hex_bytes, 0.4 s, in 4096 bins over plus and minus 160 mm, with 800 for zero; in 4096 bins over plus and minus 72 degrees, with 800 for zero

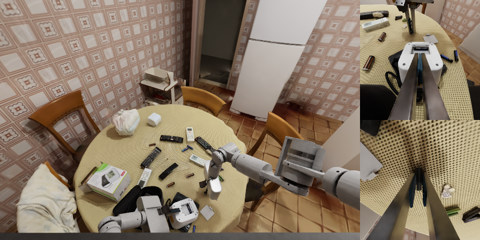R 153 865 379, 0 100 0, -11 0 99, 10. L -17 802 261, 73 60 33, 41 0 -91, 0. Base. Camera 879, 0 66 75, 100 0 0

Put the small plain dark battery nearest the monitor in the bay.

82E7CF7D480B803815F7A800800800800800800FFF800800800
